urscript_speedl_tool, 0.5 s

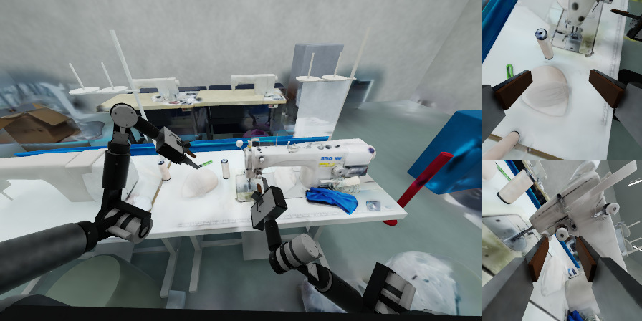R 76 483 474, -6 0 100, 50 -87 3, 34. L -201 418 546, 55 81 21, 36 -1 -93, 73. Base. Head 0 37. Camera 604, -1 61 79, 100 2 0

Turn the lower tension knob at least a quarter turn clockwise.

speedl(in_tool([0.001, -0.001, 0.009, 0.00, 0.00, 0.00]), a=5) # right
rq_move(140) # right
speedl(in_tool([-0.001, -0.001, 0.000, 0.00, 0.00, 0.00]), a=5) # left
rq_move(1) # left
set_base([0.000, 0.000, 0.000])
set_head([0.00, 0.00])
